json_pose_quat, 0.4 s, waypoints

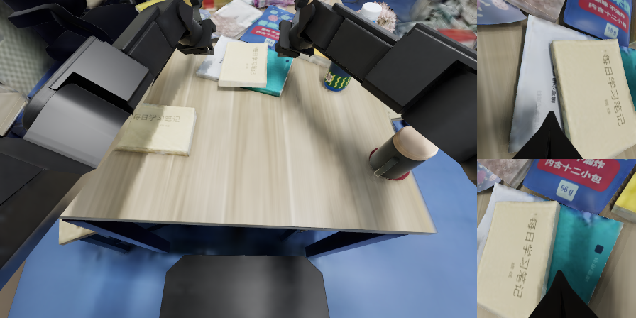R 792 -92 75, 51 33 -79, 11 -94 -32, 0. L 805 109 71, 47 -40 -79, -27 -91 31, 0. Base. Camera 217 26 457, 49 0 -87, 1 -100 0
{"right": {"position": [0.792, -0.092, 0.075], "rotation": [0.172, -0.947, -0.011, -0.272], "gripper": 0.000}, "left": {"position": [0.805, 0.109, 0.071], "rotation": [0.189, 0.941, -0.091, 0.266], "gripper": 0.000}, "base": [0.000, 0.000, 0.000]}

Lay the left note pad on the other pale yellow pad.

{"right": {"position": [0.782, -0.072, 0.105], "rotation": [0.174, -0.945, -0.015, -0.276]}, "left": {"position": [0.784, 0.139, 0.101], "rotation": [0.196, 0.937, -0.096, 0.273]}, "base": [0.000, 0.000, -0.003]}
